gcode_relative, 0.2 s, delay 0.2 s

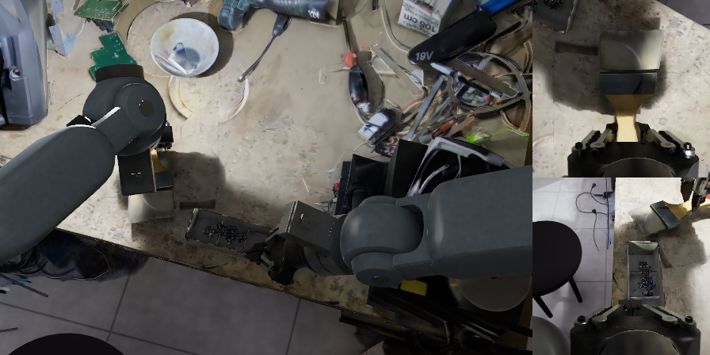R 381 -16 52, 28 49 -83, 87 -49 1, 3. L 598 103 41, 30 1 -95, 9 100 3, 26. Camera 110 22 1082, 35 -8 -93, -23 -97 0

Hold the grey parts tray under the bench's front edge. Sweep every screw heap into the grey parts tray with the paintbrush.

T1 G91 G1 X1.1 Y-0.1 Z-5.0 A0.0 B0.0 C0.0 S0.0
T2 G91 G1 X0.7 Y0.3 Z-4.8 A0.0 B-0.1 C-0.1 S0.0
